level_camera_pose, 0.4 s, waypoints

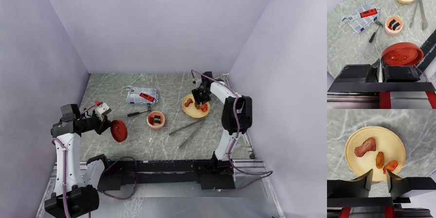R 263 794 529, -12 95 29, 93 0 36, 42. L -258 668 314, 60 58 55, 68 -1 -73, 4. Camera 857, 2 85 52, 100 -2 0
R566699382488595529593500536042 L436667328560558555568499427004

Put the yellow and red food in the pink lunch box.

R564708385489595530593500536042 L436667328560558555568499427000
